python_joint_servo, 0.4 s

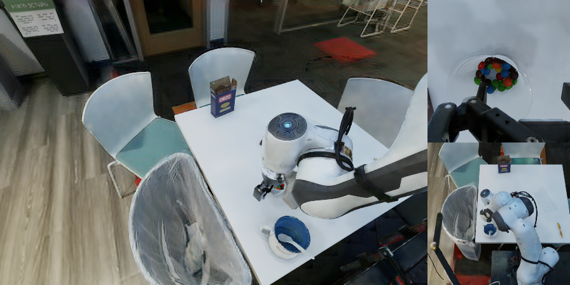R joints 37 35 -9 -121 -15 152 26, 503 237 60, 6 -21 -98, -26 94 -22, 86. Camera 286 562 672, 59 -29 -76, -43 -90 2
arm.servo_j([0.653, 0.619, -0.157, -2.112, -0.263, 2.657, 0.462])
arm.gripper.move(0.086)

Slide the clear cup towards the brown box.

arm.gripper.move(0.024)
